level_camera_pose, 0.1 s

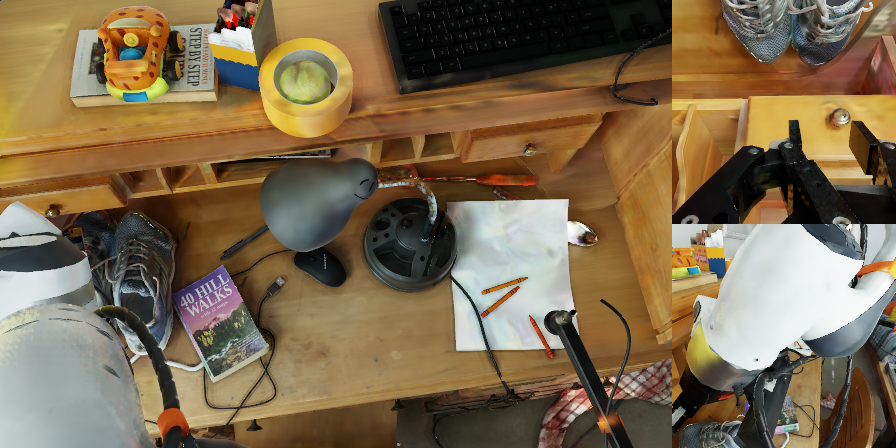R -406 863 316, -6 82 57, -99 0 -11, 42. Camera 1115, 0 93 36, 100 0 0
R398716329494582557401500489042

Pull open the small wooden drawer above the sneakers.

R393718334489580559401495489042
